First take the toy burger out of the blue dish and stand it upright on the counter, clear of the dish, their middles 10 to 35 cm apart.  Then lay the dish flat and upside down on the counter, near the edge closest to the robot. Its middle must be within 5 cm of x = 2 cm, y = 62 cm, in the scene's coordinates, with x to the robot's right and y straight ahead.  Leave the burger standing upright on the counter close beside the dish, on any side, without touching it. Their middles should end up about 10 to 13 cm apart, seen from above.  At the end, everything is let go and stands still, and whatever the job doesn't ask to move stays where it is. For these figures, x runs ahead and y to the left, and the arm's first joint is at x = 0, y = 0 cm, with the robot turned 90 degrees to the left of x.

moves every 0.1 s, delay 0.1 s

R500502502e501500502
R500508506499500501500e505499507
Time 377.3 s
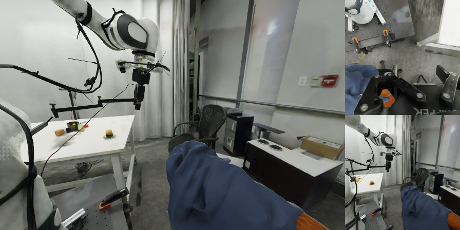C515 R456527376475597495462495592088e405439284

R500517513498501501500e512497515
R500528522498502502500e520496525
R499540532497503503500e529496535
R497551539497504505500e538497545
R492561546496505507500e547500553
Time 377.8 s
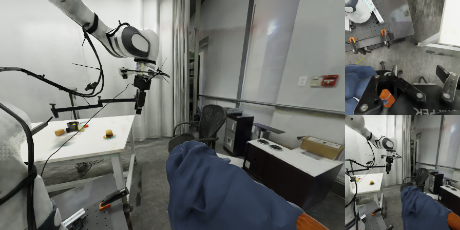C515 R455537381473596492463498593088e411438291

R486568551497505509500e555505559
R479574556497506511500e563511563
R470578559498507514500e569518565
R459580560498509516500e573527566
R449579561499510519500e576536564
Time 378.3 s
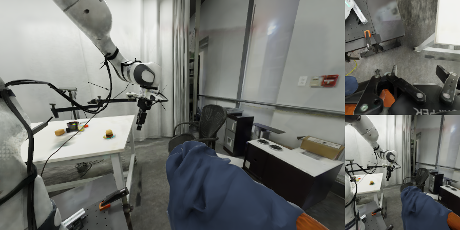C515 R446565397463592489468498595088e429442310

R440574562501512521500e579545559
R433566563502515523500e579553554
R427556564502517525500e578561548
R424544564502519527500e575568541
R424531565502521528500e571574535
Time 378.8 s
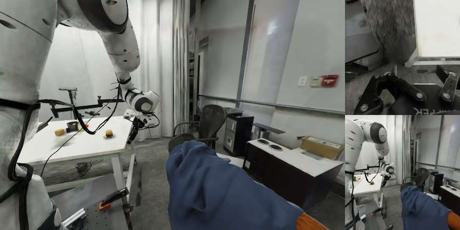C515 R420591415440580496483492598088e453458328

R428518565502523529500e566577528
R434505565502524529500e560579521
R443495564501525529500e553579515
R453486562500525528500e546577509
R463481558499524527500e539574505
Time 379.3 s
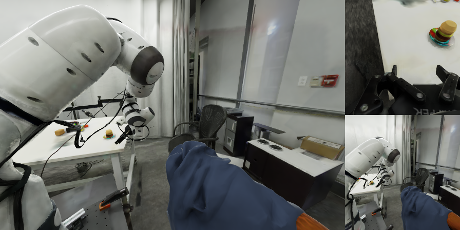C515 R394595435420558516511489599088e472481337

R473478554498523525500e532569502
R482478548497521522500e526562499
R489479541497518519500e520553498
R494482533498515516500e515542497
R498487524498511512500e510530497
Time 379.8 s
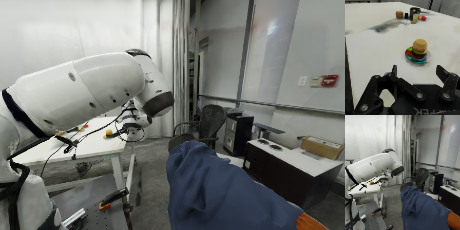C515 R386589449414540532533496594088e480499339

R501491515499508508500e506518498
R502494510499505504500
R503495507499503502500
R503495505
R503496504
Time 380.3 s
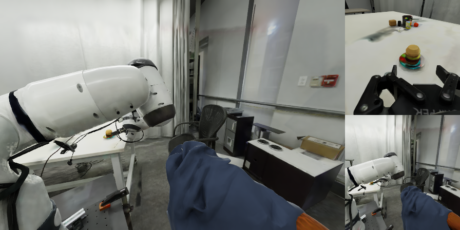C515 R385587453413534537539500592088e482506338

R502497503
R502499501
hold
hold
hold
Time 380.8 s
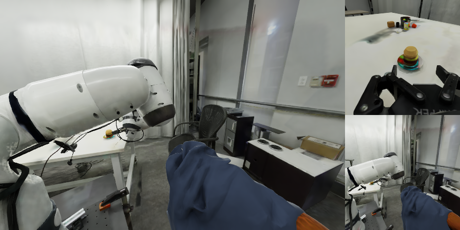C515 R385586454414533538541500591088e481507340

hold
R489509504
R478518508
R468526512
R459530517
R455530521
R461525520
R464520521
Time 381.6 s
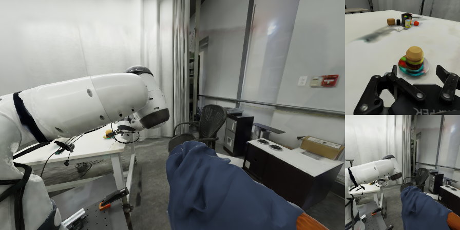C515 R372593457414535537540501592088e476511346

R467515520
R477511516
R482508513
R487507511
R492506508500501501460
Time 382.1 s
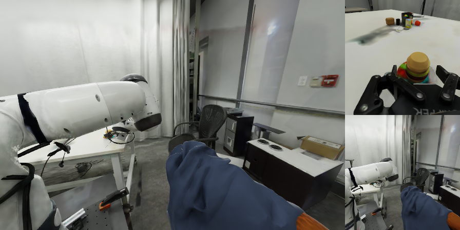C515 R364595462414534537540500592088e470516353

R495505506500501501460
R496505504500501501460
R497505503500501501460
R496505502500501501460
R496504502500501501460
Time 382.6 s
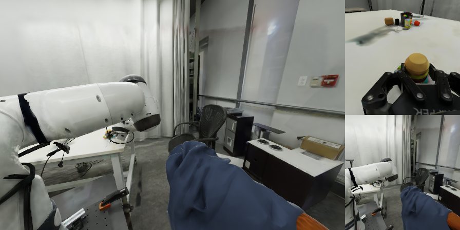C515 R363596463414534538540500591053e469517353

R497504501500500501460
R498504501500500500460
R499504500501500500460
R499504499
R500504499e498498502
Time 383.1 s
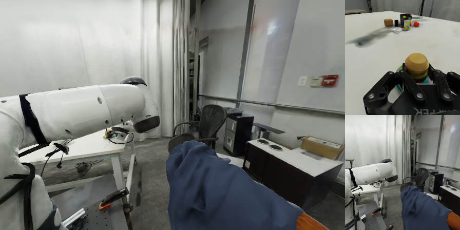C515 R362596464414533539541500591049e468518354

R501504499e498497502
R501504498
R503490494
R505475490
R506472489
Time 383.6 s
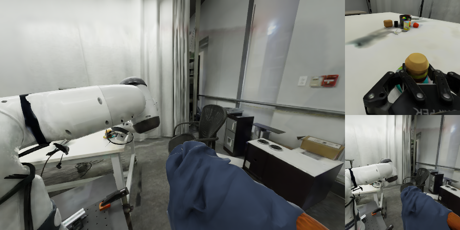C515 R362596464414532539542500591049e468518354

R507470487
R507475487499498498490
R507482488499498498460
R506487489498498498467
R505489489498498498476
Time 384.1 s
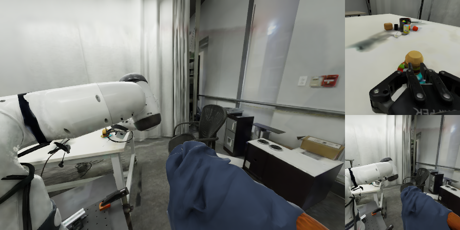C515 R362590463414531540542499591016e470515353

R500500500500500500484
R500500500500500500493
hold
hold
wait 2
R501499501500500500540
